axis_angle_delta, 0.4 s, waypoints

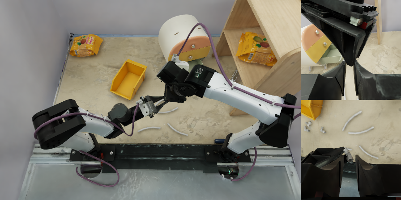R 191 -39 202, 47 16 -87, 0 -98 -19, 25. L 186 -20 194, 41 -89 19, -85 -45 -28, 18. Camera -168 31 879, 46 1 -89, 1 -100 -1

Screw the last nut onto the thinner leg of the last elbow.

right position: 0.7 -3.6 0.9; rotation: -0.04 -0.81 0.59 2.9; gripper: 2.5
left position: -0.2 0.7 -0.6; rotation: 0.67 0.49 0.55 2.7; gripper: 0.0
